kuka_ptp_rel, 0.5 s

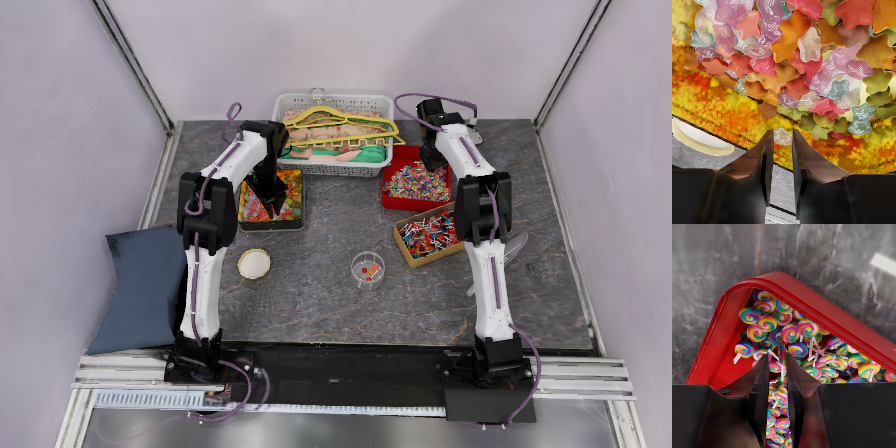R joints 10 147 132 -57 22 76, 555 -230 38, 35 -30 -89, -89 -40 -22, 12. L joints -15 134 115 -77 -8 -51, 394 201 52, -7 16 -98, 59 -79 -17, 14. Camera -182 -24 989, 50 5 -87, 3 -100 -4

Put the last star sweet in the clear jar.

R: PTP_REL {A1 0.01, A2 -1.50, A3 -1.84, A4 0.99, A5 0.01, A6 0.01}
R: GRIP(12.1)
L: PTP_REL {A1 -5.30, A2 -7.75, A3 -3.13, A4 2.20, A5 -0.65, A6 -1.13}
L: GRIP(0.0)
